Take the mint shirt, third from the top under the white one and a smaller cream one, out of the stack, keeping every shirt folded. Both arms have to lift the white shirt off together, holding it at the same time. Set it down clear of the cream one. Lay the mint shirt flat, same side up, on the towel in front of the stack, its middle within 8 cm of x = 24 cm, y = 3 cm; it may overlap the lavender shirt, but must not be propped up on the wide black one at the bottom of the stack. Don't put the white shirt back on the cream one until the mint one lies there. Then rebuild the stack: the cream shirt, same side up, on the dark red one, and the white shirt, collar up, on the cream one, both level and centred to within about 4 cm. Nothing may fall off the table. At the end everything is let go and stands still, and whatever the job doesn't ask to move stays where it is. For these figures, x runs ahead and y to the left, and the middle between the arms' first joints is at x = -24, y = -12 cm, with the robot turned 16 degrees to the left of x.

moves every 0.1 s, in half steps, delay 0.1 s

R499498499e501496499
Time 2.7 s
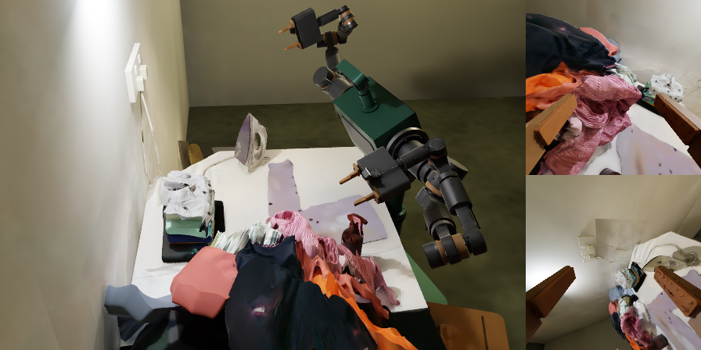C534 R526688783412534466532594511072e595713864 L565715551412537470458470586072e634719503

R497492497503500500500e504486496
R492484491507498499500e506470492
R485476484510496496500e507452487
R478470477511494494500e507438482
R468466470513492493500e503426475
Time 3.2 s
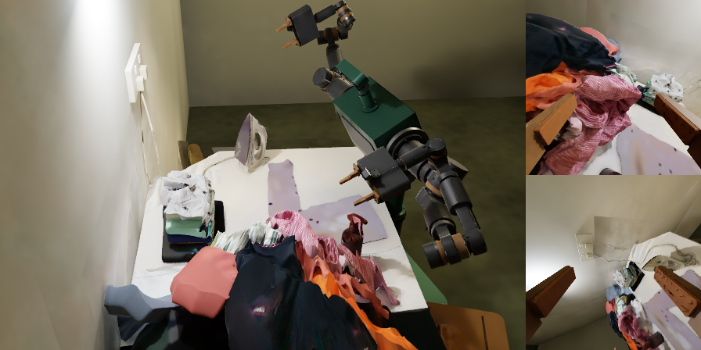C534 R523685780414539465535592516072e595706862 L565715551412537470458470586072e634719503

R459462461516490493500e496414467
R449460452518488493500e488404459
R438460443518486493500e478396449
R427462432518486493500e465392439
R416466417521484493500e448390427
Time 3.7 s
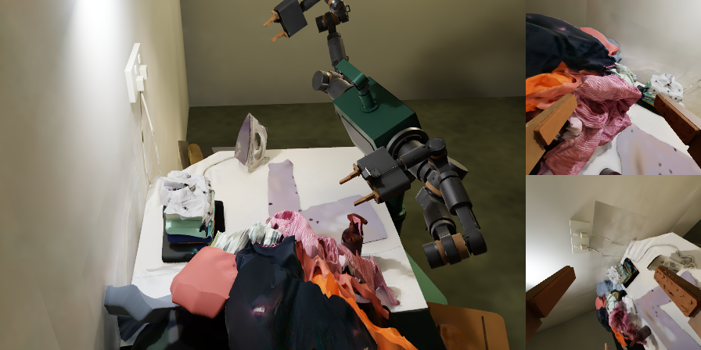C534 R509674768422549462538586534072e591683852 L565715551412537470458470586072e634719503

R406474404523480495500e433392417
R396488392520478495500e420402407
R391502380520476495500e406414399
R386516370518474496500e393428392
R385534360517474497500e385444386
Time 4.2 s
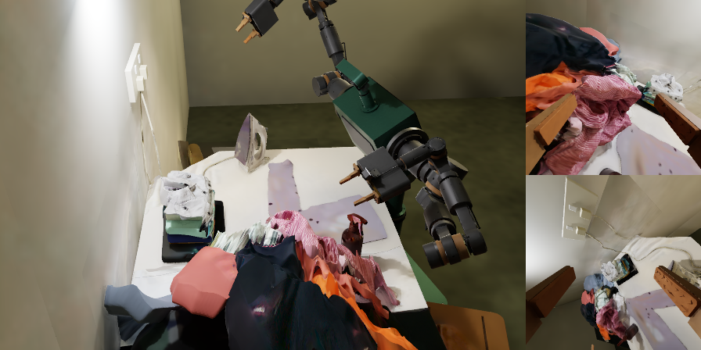C534 R485670744431559458534578553072e574659832 L565715551412537470458470586072e634719503

R388552355516472496500e379462380
R394568349514470497500e377482377
R401584351511472497500e378502379
R412598351509472497500e382520380
R421608357506474497500e389534385
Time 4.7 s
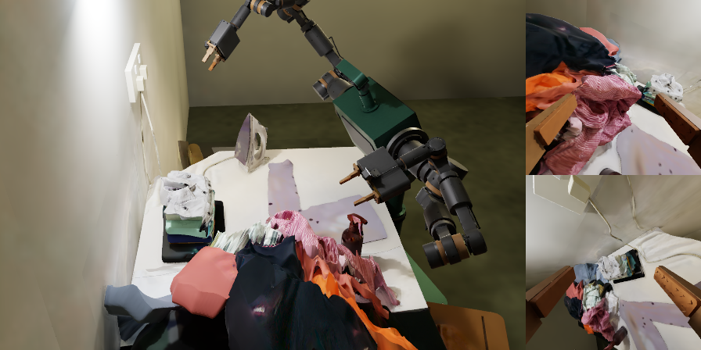C534 R452686703446566448517569570072e540653798 L565715551412537470458470586072e634719503

R435614362504476496500e398548390
R447616372503478497500e409556399
R460614382501480499500e423560407
R471608397500482497500e436562417
R480600411500484497500e447560429
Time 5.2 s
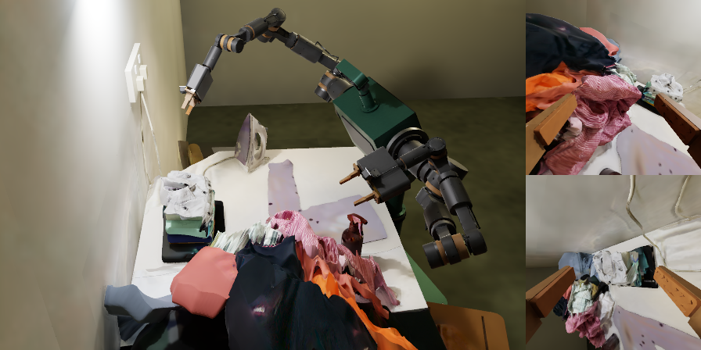C534 R435716670458568440504567574072e516665773 L565715551412537470458470586072e634719503

R488586425499486499500e459554442
R495570441499490499500e469546454
R499550459499494499500e480534469
R503526475e490518482
R504508487e497506491
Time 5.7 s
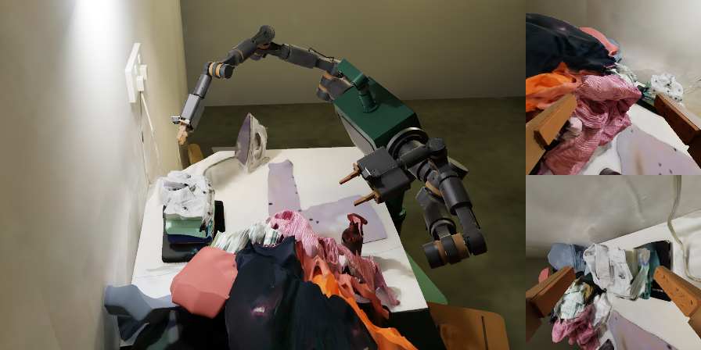C534 R431735656464568436498568573072e507677760 L565715551412537470458470586072e634719503

R506498494
R506496494
R506496494
R507496496
R507496496
R503498497
hold
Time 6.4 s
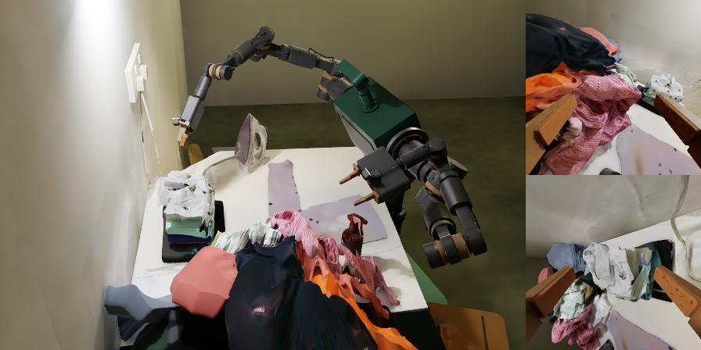C534 R432735655464568436498568573072e506678760 L565715551412537470458470586072e634719503

hold
hold
L496502504501502499500e497498500
L480508517509504492500e489494503
L462518532514508483500e476486507
L447524549521514476500e465482510
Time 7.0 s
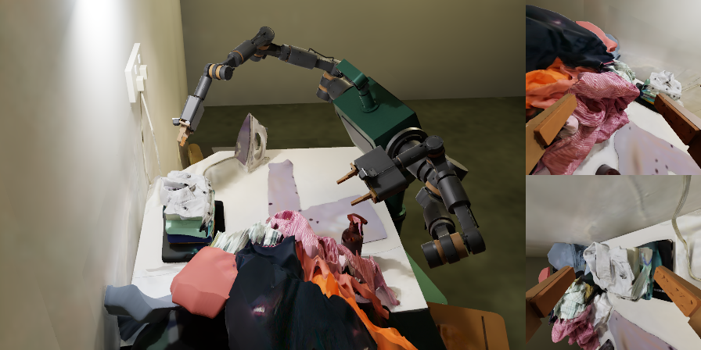C534 R432735655464568436498568573072e506678760 L562717554413542474459468586072e632718503

L433532563530516471500e456480512
L423536576537514466500e446474519
L416542586541512462500e438470525
L409542593546510461500e432468531
L403540595548504464500e429470536
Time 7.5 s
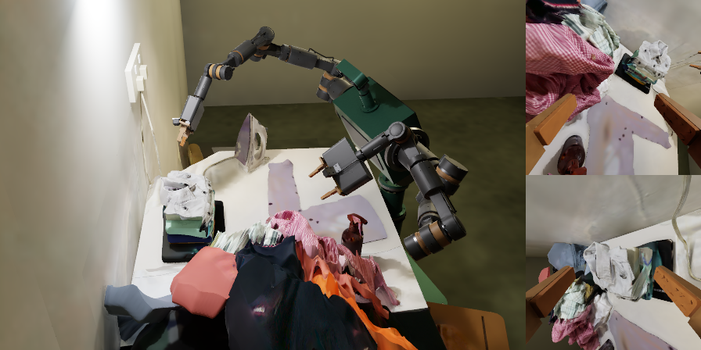C534 R432735655464568436498568573072e506678760 L542725574428569503458453578072e619711508

L396538594550496465500e426470542
L386536587550490465500e425470549
L379534574547484471500e427474552
L372532561544478476500e432478553
L367530547541474482500e434482556
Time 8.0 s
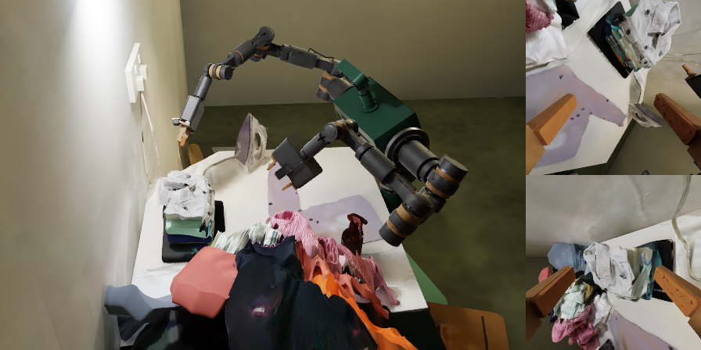C534 R432735655464568436498568573072e506678760 L512734597449578535437438547072e600704520

L367526530535472488500e439486555
L373524516530472493500e446488553
L381518505525472497500e453490549
L397512495520474500500e460494545
L417508489514478503500e469496537
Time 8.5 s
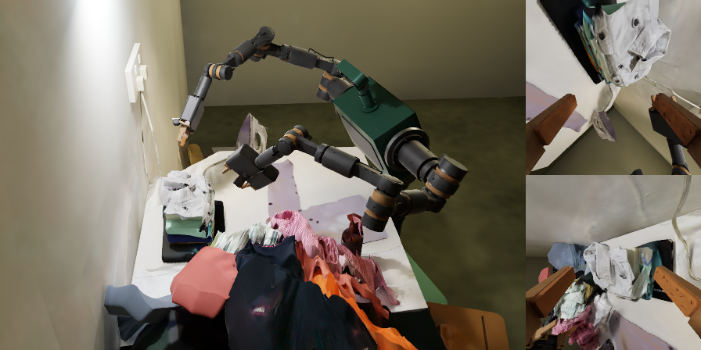C534 R432735655464568436498568573072e506678760 L478739602444570545426434509072e586701533

L439504490508484503500e479498527
L466502494504492501500e486498517
L489502500e496500507
hold
hold
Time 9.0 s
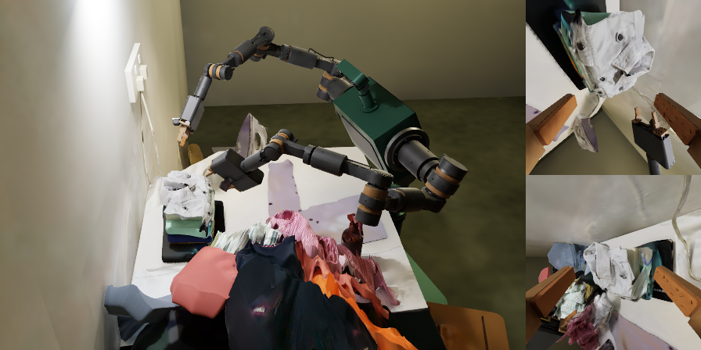C534 R432735655464568436498568573072e506678759 L468740601439566543426433498072e581700538

hold
hold
R494508494500500500480 L499510496500498500476
R489518489500502500480 L499518493500498500476
R487522487501504499488 L500522492500498500484
R487522487 L500522492500498500495
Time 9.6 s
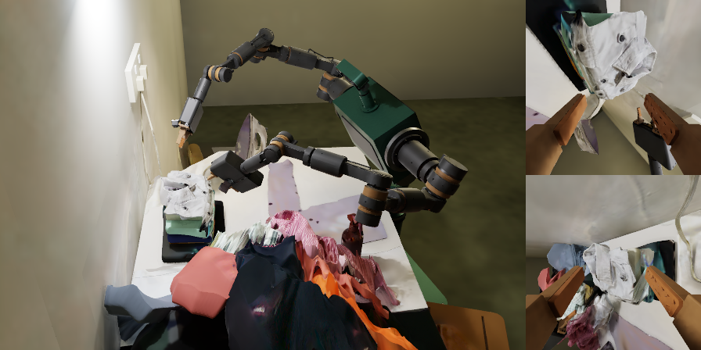C534 R431737653464568436498568573055e506679758 L467742600438566543426432498052e581701538

R490516490 L500518492
R490518490500502500500 L499518493
R489520489500504500500e506506475 L499520493500498500500
R490522487e504506473 L500524492
R487522487500504500500 L499524493
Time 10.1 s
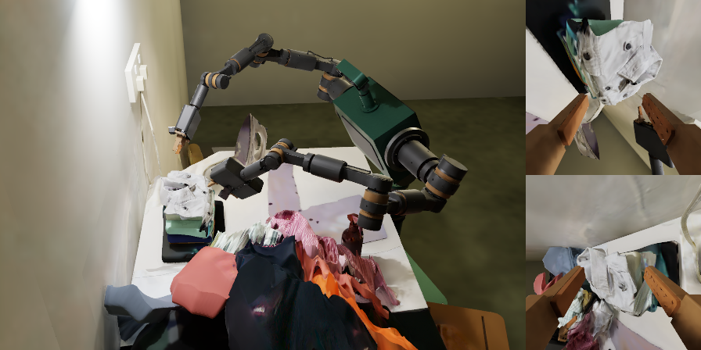C534 R428742650463568437501568573054e505682753 L467747599438566542426432497049e582702537

R490516490 L500518494
R494520491 L497518500
R493524490 L493522501500498500500
R493526490 L493528504
R493526490 L493528504
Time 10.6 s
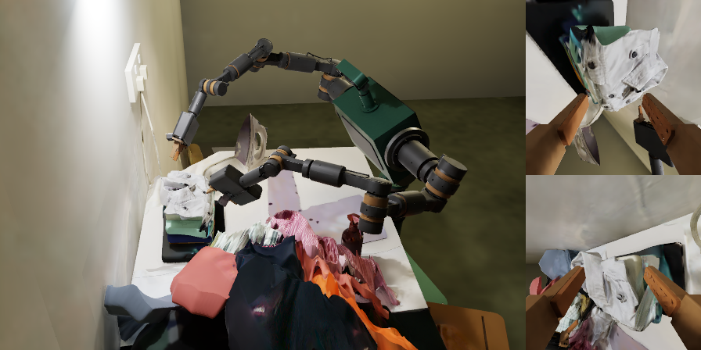C534 R425747647462568438502568573054e504686748 L466752597437566541427432495049e581705536

R494520494 L496520501
R496518493 L494518503
R496520493 L493520504
R496520493 L494522506
R496518493 L494518506
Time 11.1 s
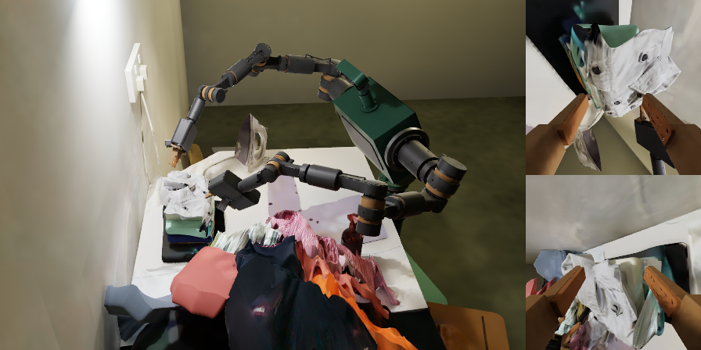C534 R424753645462568438502568573054e503690746 L464758598437566541426433495049e579707537

R497516494 L494516503
R497516494 L494516503
R497512497 L497512503
R499510496 L497512503
R499510496 L496512501
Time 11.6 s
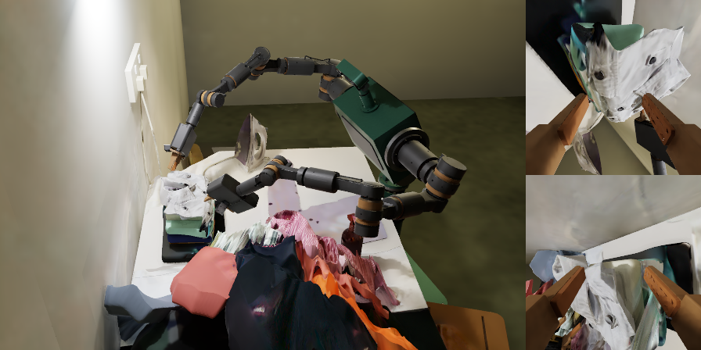C534 R423756644462568438502568573054e502693744 L463762599437566541426433495049e578709538

R499510496 L496512504
R497508497 L497508503
R497508497 L497508503
R497508497 L497508503
R497508497 L499508501
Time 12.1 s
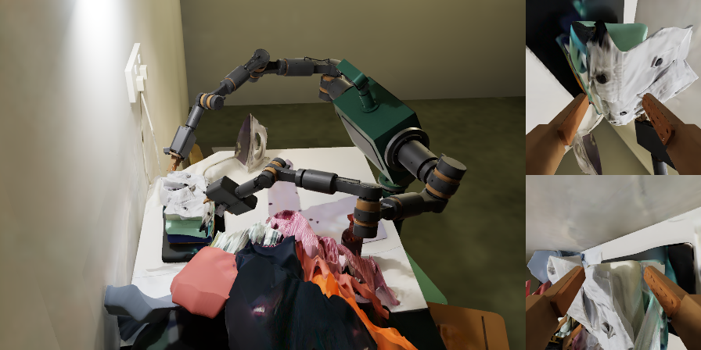C534 R422759643462568438502568573054e502694743 L462764600437566541426433495049e577711539

R497506497e504500490 L497506500
R500506497e506498492 L497504500
R500504497 L499504501
R499504499 L499504501
R499504499 L497504503
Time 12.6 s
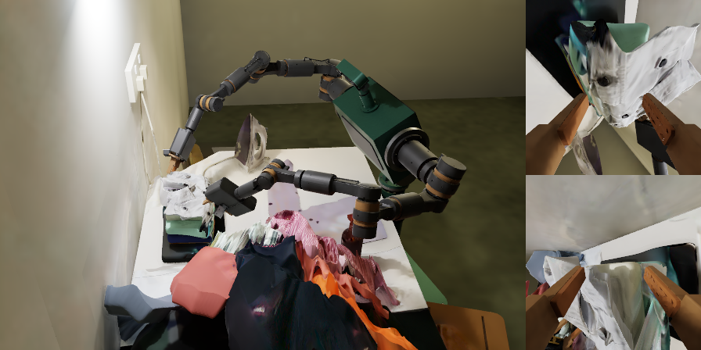C534 R422760643462568438502568573054e502695741 L461766600437566541426433495049e576711539

R499504499 L497504503
R499504499 L499506501
R499504499 L499506501
R500506497 L499504501
R500506497 L499504501
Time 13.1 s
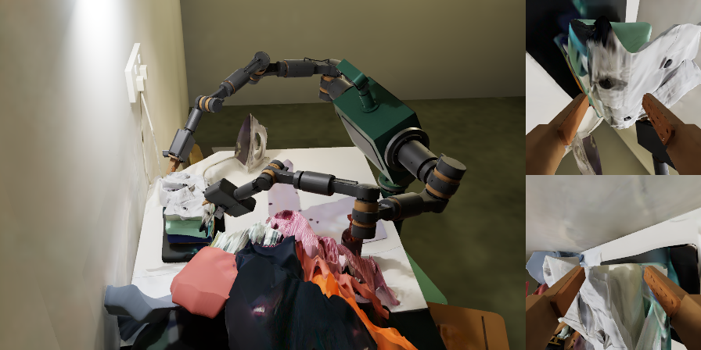C534 R421761642461568438502568573054e502696740 L461767601437566541426433495049e576712540

R499504499 L499504501
R499504499 L499504501
hold
hold
hold
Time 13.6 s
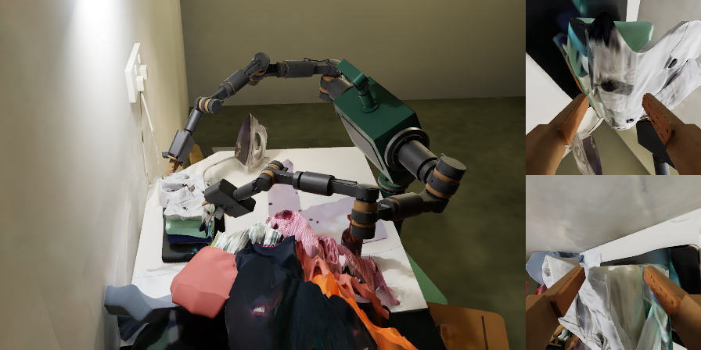C534 R421762642461568438502568573054e502697740 L461767601437566541426433495049e576712540

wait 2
R500500500500500500493 L500502500500500500493
R500502500500500500493 L500502500500500500493
R500502500500500500485 L500500500500500500485
R500500500500500500485 L500500500500500500485
R500500500500500500485 L500500500500500500485
R500500500500500500485 L500500500500500500485
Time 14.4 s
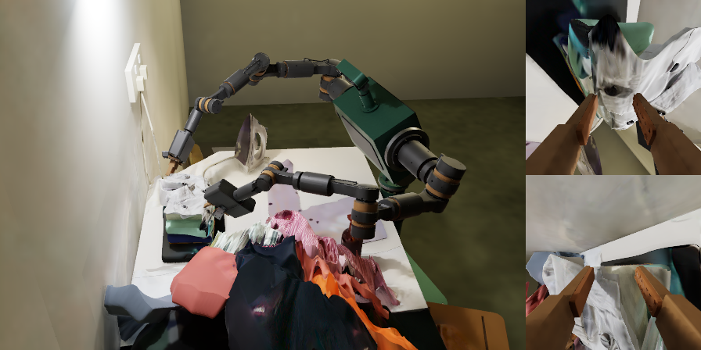C534 R421762642461568437502569573034e502697740 L461768601437566541426433495029e576713540

R500500500500500500485 L500500500500500500485
R500500500500500500485 L500500500500500500487
R500500500500502500486 L500500500500500500489
R500500500500502500487 L500500500501500499491
R500500500500500500488 L500500500501500499492
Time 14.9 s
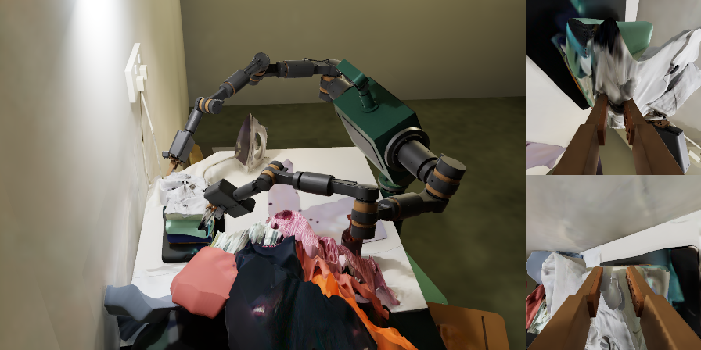C534 R421762642461568438501568573020e502697740 L460767601437566542427432496012e576713540

R500500500500500500493 L500500500500500500495
R500500500500500500493 L500500500500500500495
R500500500500500500493
hold
hold
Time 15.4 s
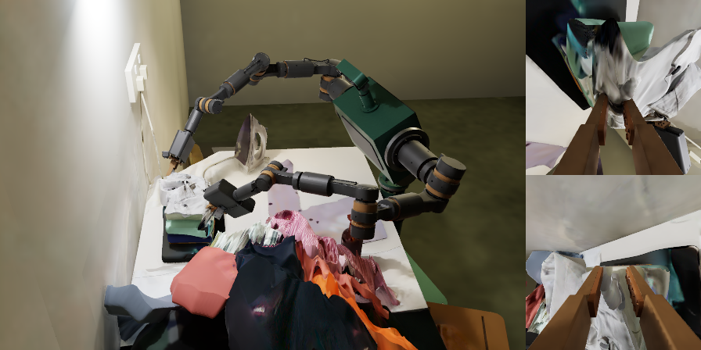C534 R421762642461568438501568573020e502697740 L460768601437566542426432496011e575713540

hold
R501488501499500504490 L500492500
R500476503499500510490 L500486503
R501472504500500511490 L500482503
R501470504500500511490 L500480503
R501470504500500511490 L499480504
R500480503500500506490 L500488503
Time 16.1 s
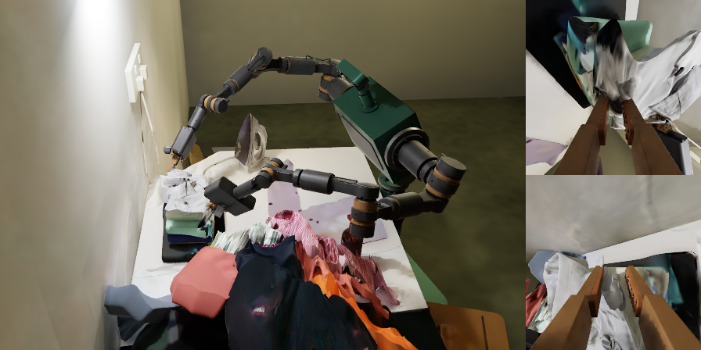C534 R422757642456564437495568573019e504691742 L461765601438567541426433496011e575711540

R500488511501500504490 L501492513
R501488521 L503492523501498499490
R501486527501498504490 L503490528
R501486527 L503490528
R501490521501500504490 L503494523499500499491
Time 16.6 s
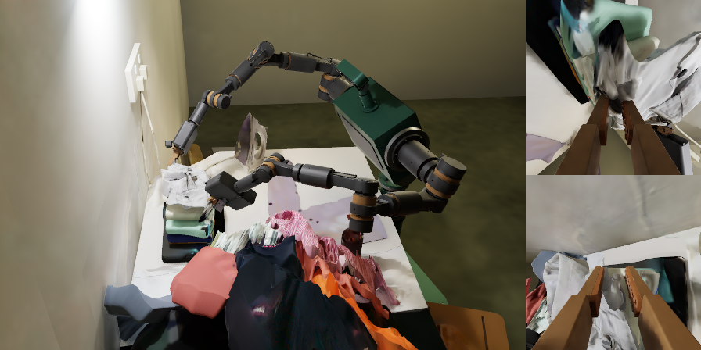C534 R422753647454563438492567574018e506686745 L461763606438567541425434495010e575709543

R500494523 L503496523
R501498527 L503498528499500499491
R501498527500498500490 L503498528
R501498527 L503498528501498499491
R501498527503498500490 L503500528
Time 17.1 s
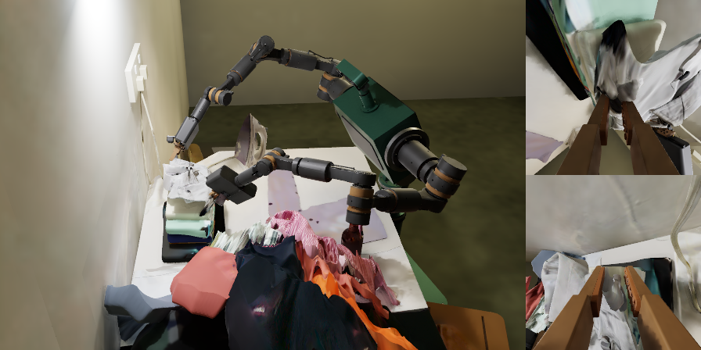C534 R423752652453563438491567574017e506683750 L462763612439568540424435494009e573706546

R500500517 L501500518
R500498517 L503498520499500499491
R501498524 L504498524
R500498528 L504498530500500497491
R501498527 L503500528
